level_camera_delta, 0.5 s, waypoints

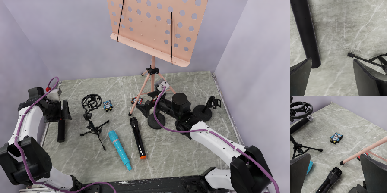R -17 648 431, -81 6 58, 58 11 81, 87. L -455 786 410, 2 90 44, 99 -8 12, 71. Camera 924, -2 82 57, 100 2 0

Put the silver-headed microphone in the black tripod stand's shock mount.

R443478509512486500500 L453526536480493502494
